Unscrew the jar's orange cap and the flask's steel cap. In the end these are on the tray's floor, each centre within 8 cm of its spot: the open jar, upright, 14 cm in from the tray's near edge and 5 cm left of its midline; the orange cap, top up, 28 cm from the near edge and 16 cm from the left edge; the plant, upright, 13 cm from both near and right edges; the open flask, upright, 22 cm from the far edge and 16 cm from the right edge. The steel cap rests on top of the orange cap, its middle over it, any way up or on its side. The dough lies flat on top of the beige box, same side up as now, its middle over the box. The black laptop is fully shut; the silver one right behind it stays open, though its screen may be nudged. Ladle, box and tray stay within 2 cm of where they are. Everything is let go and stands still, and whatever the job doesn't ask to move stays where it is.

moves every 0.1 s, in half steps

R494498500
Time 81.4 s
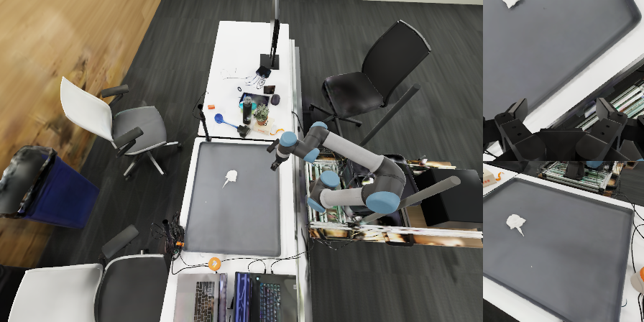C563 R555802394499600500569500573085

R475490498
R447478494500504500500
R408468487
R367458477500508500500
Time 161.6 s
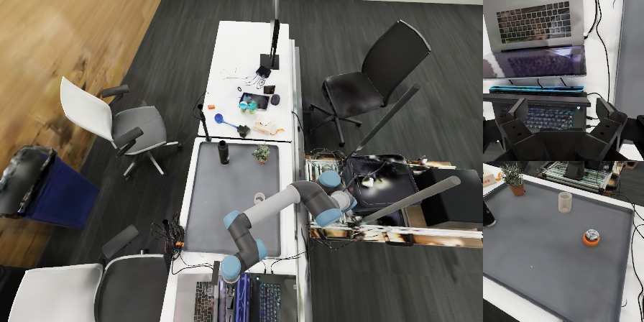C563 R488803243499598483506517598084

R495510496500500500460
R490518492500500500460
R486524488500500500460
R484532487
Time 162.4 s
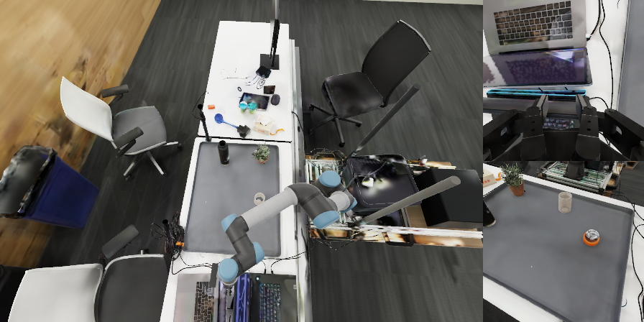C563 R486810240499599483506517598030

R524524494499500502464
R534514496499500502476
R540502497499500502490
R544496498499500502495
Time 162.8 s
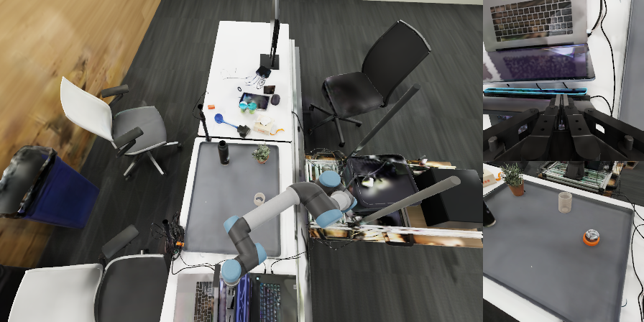C563 R489813240499599483506517598001

R550492499
R544492498
R546492497
R546492497
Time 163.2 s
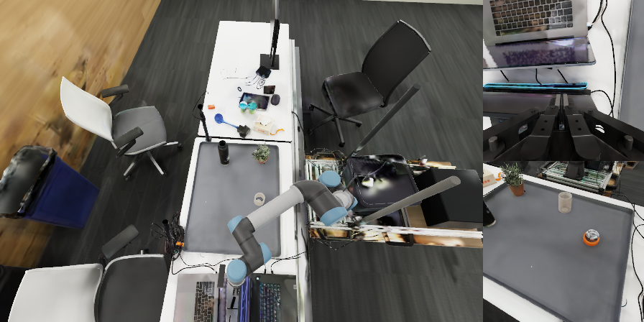C563 R494813240499599483506517598001

R549492496
R553492497
R546492497
R546494497
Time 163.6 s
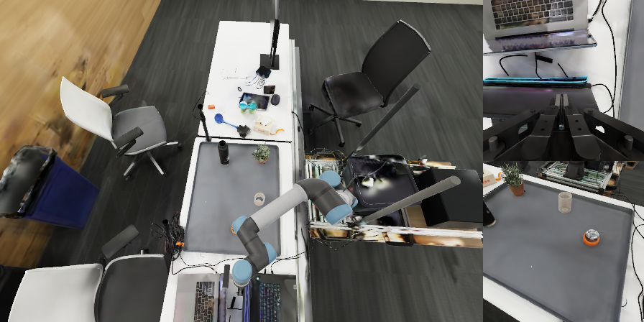C563 R500812239499598483506517598001

R548496498
R551500497
R553500497
R546502497
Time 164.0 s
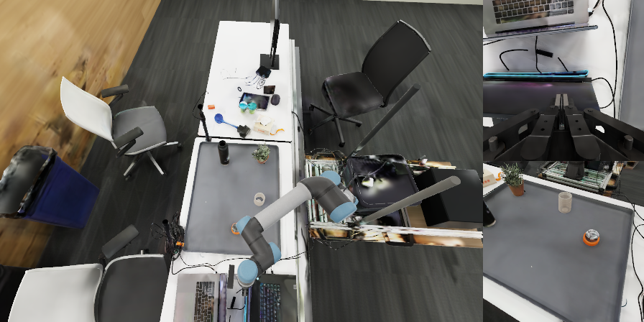C563 R505812239498598482506518598001

R546504497
R548504498
R550502499
R552500499
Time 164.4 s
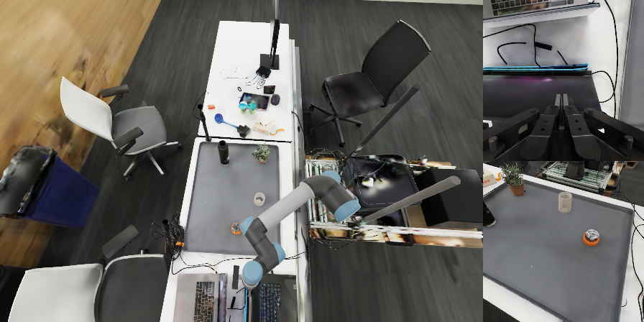C563 R510813239499599483506517598001

R544498498
R544500498
R544502498
R548504498
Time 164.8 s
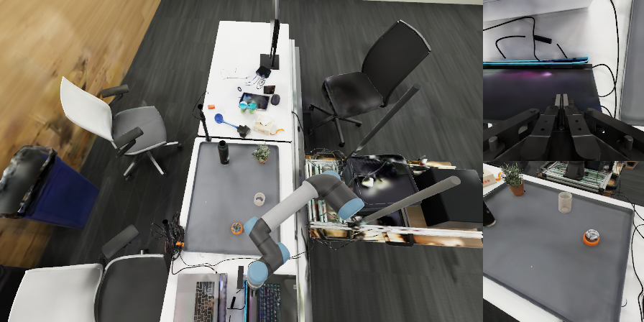C563 R515814238499599483506517598001

R550504499
R544502498
R541506499
R541508499
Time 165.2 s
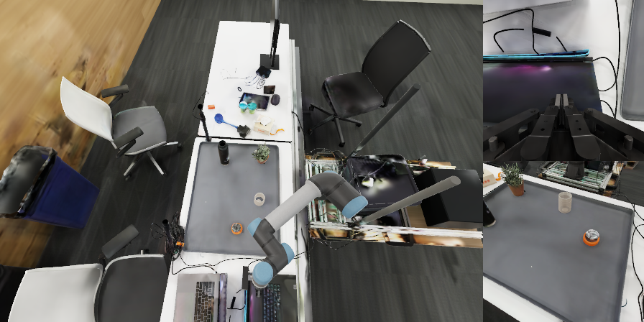C563 R520815238499599483506517598001

R544510498
R546512499
R539510499
R539512499
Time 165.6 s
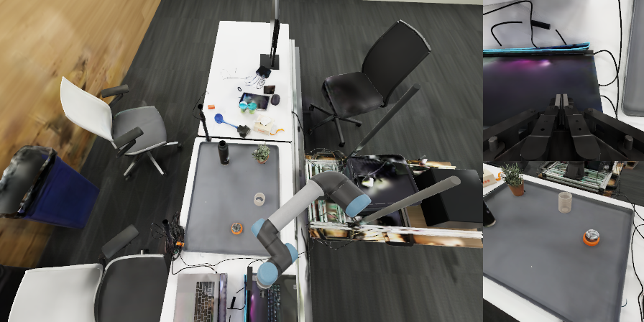C563 R525817238499599483506517598001

R539514499
R541516499
R543518500
R537516500
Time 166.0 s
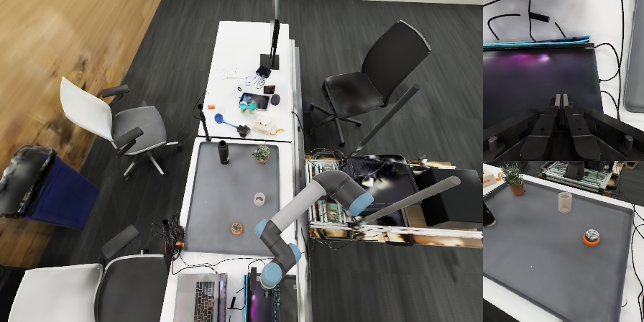C563 R529819237499599483506517598001

R537518500
R534520501
R537522500
R537524500
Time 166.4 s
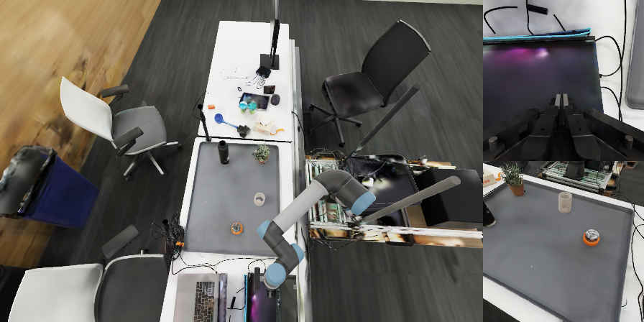C563 R534823237499599483506517598001

R532520500
R530522501
R530524501
R530528501
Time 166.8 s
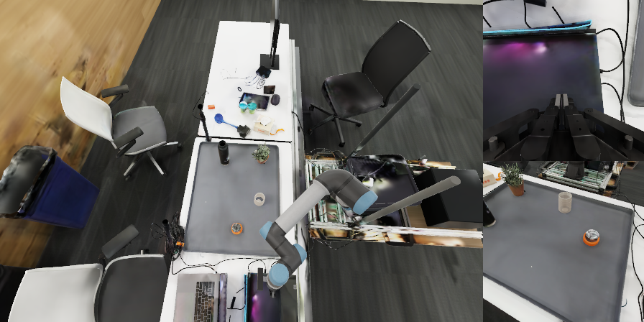C563 R537826237499599483506517598001

R530530501
R525524502
R525526502
R523528501
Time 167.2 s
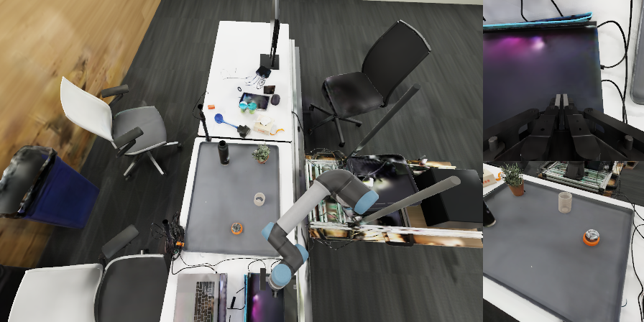C563 R540830237499599483506517598001

R526530500
R526532500
R522526500
R521528502
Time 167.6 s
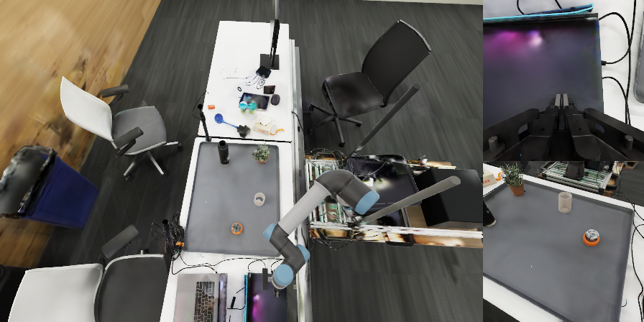C563 R543834236499599483506517598001

R519532501
R519536501
R519538501
R517534500
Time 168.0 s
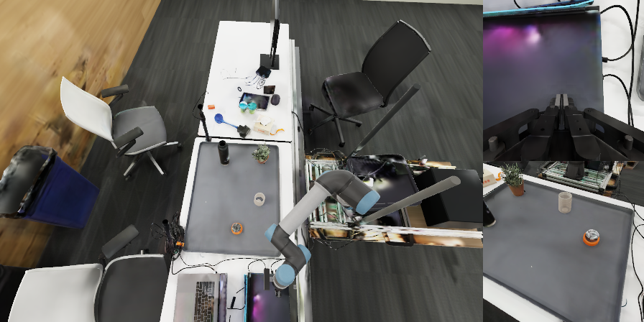C563 R545838236499598483506517598001

R514538502
R514540502
R514544502
R514548502
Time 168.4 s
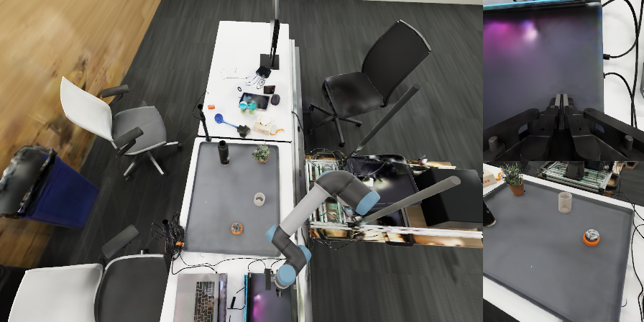C563 R547843236499598482506518598001

R512540503
R510542502
R510542502
R510546502
